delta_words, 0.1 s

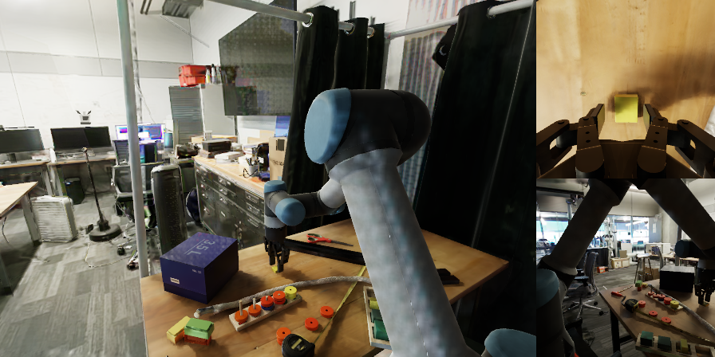R 16 527 830, 0 100 0, 52 0 -85, 44. Camera 552, -1 25 97, 100 2 0

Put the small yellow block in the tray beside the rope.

R right 2 down 3 near 2 tipaway 0 close 40
